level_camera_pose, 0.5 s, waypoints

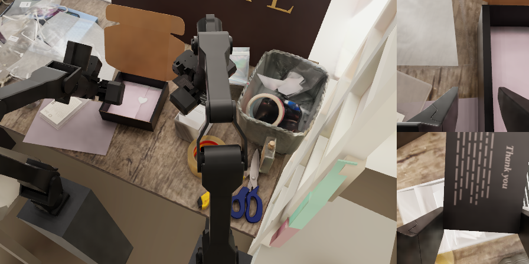R 4 745 558, -15 96 22, 70 -5 71, 52. L -282 805 619, 16 82 54, 97 -2 -25, 30. Camera 882, 0 86 51, 100 0 0
R501686389485596522570495571052 L429701405516582554597498475030

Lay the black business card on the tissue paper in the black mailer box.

R458697395488596524589500545048 L405682430526558577596479483030
